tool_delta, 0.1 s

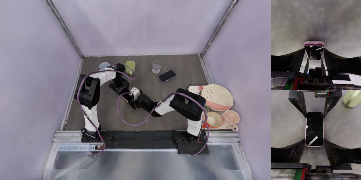R -45 831 373, -63 46 62, 68 -5 73, 75. L -127 827 449, 1 100 7, 69 -6 72, 71. Camera 857, -3 87 48, 100 4 0

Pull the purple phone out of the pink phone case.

R496501501499499500491 L501503476498499500485
